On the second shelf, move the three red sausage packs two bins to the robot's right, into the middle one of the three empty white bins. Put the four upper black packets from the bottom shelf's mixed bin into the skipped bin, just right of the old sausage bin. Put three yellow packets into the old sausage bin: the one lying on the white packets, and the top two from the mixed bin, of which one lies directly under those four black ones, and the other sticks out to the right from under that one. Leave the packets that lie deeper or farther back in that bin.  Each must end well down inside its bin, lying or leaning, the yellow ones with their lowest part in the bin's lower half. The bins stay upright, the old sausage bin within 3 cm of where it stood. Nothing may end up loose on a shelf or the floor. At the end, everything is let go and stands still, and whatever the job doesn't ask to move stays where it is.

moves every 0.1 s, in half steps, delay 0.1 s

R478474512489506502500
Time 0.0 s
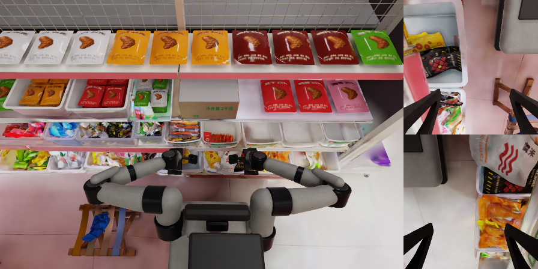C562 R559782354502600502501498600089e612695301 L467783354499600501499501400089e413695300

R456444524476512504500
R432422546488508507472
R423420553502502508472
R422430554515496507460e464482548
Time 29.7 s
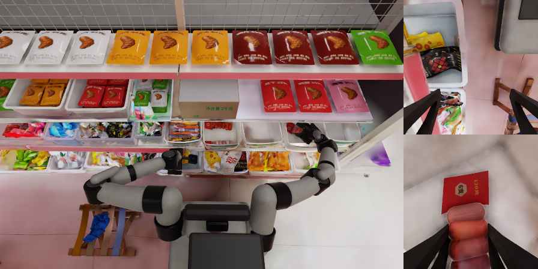C562 R635789411469576557560469574043e607713314 L467783354499600501499501400089e413695300

hold
hold
hold
R500498500500500500516
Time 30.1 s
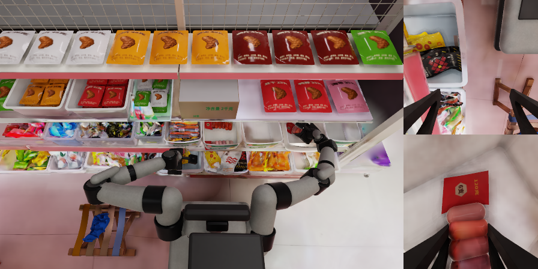C562 R634789411469576557560470574042e607713315 L467783354499600501499501400089e413695300

R502498501500500500516
R502500501500500500515
hold
hold
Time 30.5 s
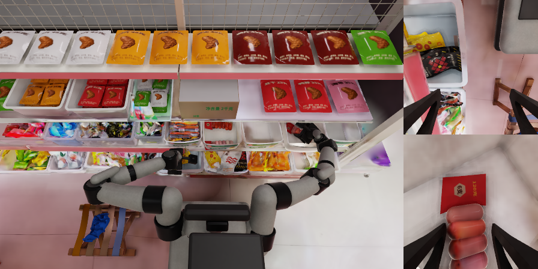C562 R634789411469576556560470574056e607713314 L467783354499600501499501400089e413695300

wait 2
R502478497504500493500
R504456493509498487500
R511446486509490475500
R524436485512486467500
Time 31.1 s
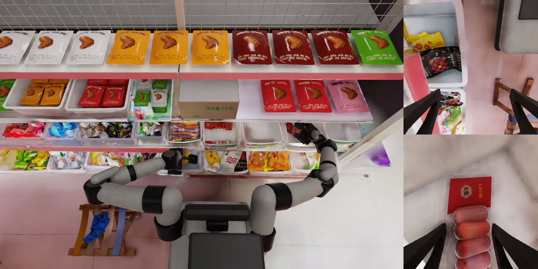C562 R633787409472577557555465576056e609709311 L467783354499600501499501400089e413695300

R522440481510482466496
R515448477507478467500
R510454470509476468492
R506454466511476469495
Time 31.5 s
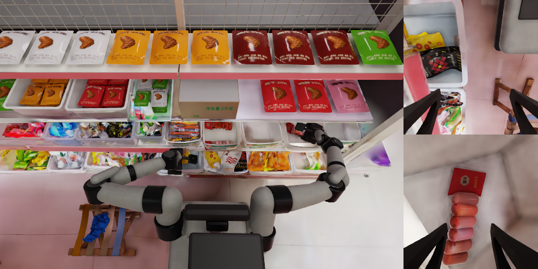C562 R636777405482580558535451580052e612699305 L467783354499600501499501400089e413695300

R504460450509476472492
R503460440506476476494
R505454437498482482487
R510450437490486486490
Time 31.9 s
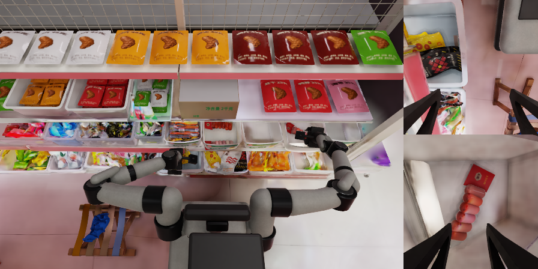C562 R636771395487581557512444582041e614690296 L467783354499600501499501400089e413695300

R509448442479490489491
R511454443470494490500
R507474459469498492500
R506490476474502493500
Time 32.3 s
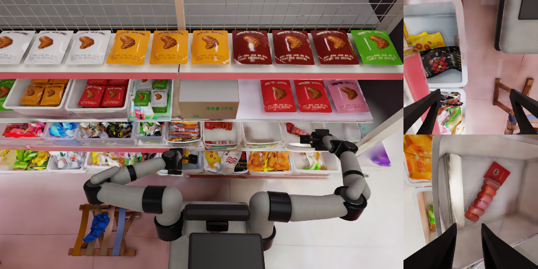C562 R638763383490590542502458591030e613683289 L467783354499600501499501400089e413695300

R502502482477502495500
R495502492487500498500
R496502495488500500500
R499500494487502498500
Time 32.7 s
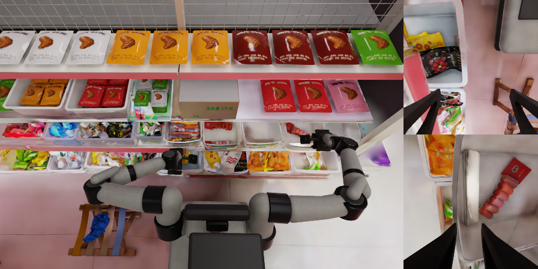C562 R638764379493596528501472596030e613682289 L467783354499600501499501400089e413695300

R502502494483504496500
R501502496485504497500
R501500498488502500500
hold
